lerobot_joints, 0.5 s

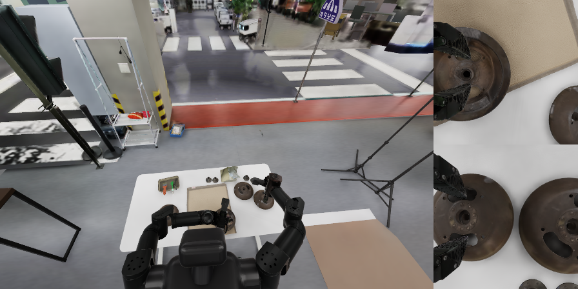R joints -71 -50 89 -59 -11 31 62, 513 -454 37, 0 0 -100, 92 -40 0, 63. L joints -59 11 -92 -93 119 16 77, 370 -118 42, 36 -10 -93, -26 -97 0, 43. Camera -67 -39 1278, 69 -4 -73, -5 -100 0
{"right_j1.pos": -71.1, "right_j2.pos": -49.6, "right_j3.pos": 89.5, "right_j4.pos": -59.1, "right_j5.pos": -11.0, "right_j6.pos": 31.1, "right_j7.pos": 61.9, "right_grip.pos": 67, "left_j1.pos": -59.0, "left_j2.pos": 10.8, "left_j3.pos": -92.5, "left_j4.pos": -93.3, "left_j5.pos": 118.8, "left_j6.pos": 16.4, "left_j7.pos": 77.3, "left_grip.pos": 46}

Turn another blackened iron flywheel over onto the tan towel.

{"right_j1.pos": -70.9, "right_j2.pos": -49.8, "right_j3.pos": 89.3, "right_j4.pos": -59.6, "right_j5.pos": -11.1, "right_j6.pos": 31.4, "right_j7.pos": 61.4, "right_grip.pos": 16, "left_j1.pos": -59.0, "left_j2.pos": 10.8, "left_j3.pos": -92.5, "left_j4.pos": -93.2, "left_j5.pos": 118.8, "left_j6.pos": 16.4, "left_j7.pos": 77.3, "left_grip.pos": 46}
